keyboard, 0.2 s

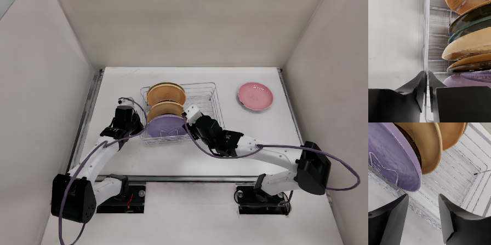R 34 756 427, -48 46 75, 73 -27 63, 45. L -209 829 460, 10 69 71, 95 -27 13, 5. Camera 940, 0 87 50, 100 0 0

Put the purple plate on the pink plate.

R> a4 f1 s1 i1 q2 l2 L> x5
